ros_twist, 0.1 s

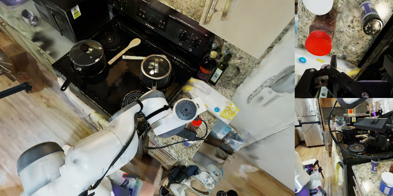R 480 -272 126, 37 -2 -93, -3 100 -4, 80. Camera 76 -239 1007, 42 17 -89, 39 -92 1

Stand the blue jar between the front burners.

twist: {linear: {x: -0.170, y: -0.170, z: -0.068}, angular: {x: 0.10, y: 0.07, z: -0.26}}
gripper: {position: 0.085}
